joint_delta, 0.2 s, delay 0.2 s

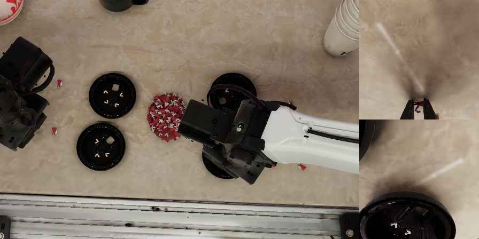R joints 66 107 68 -51 0 102, 132 -104 18, -1 -1 -100, -59 -81 1, 5. L joints -33 89 46 -48 0 -92, 196 271 17, -2 0 -100, 85 -52 -2, 13. Camera 1 6 860, 24 -2 -97, -1 -100 1

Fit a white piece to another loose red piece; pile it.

R479425556419483450498 L485429592394510581496
